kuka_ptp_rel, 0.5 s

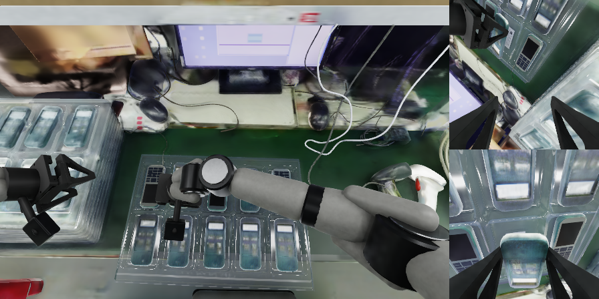R joints -45 -5 -71 -71 -56 -17 -65, 405 200 63, 13 18 -98, 4 98 19, 52. L joints -32 89 -38 -92 -55 -58 3, 388 386 196, 32 -47 -82, -34 75 -57, 65. Camera 194 78 700, 48 1 -88, 1 -100 -1

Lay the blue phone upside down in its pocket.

R: PTP_REL {A1 0.35, A2 16.79, A3 3.09, A4 -16.08, A5 7.69, A6 -0.11, A7 9.99}
R: GRIP(41.5)
L: PTP_REL {A1 -1.84, A2 -0.46, A3 -4.39, A4 -8.06, A5 6.64, A6 6.59, A7 -8.06}
L: GRIP(71.9)
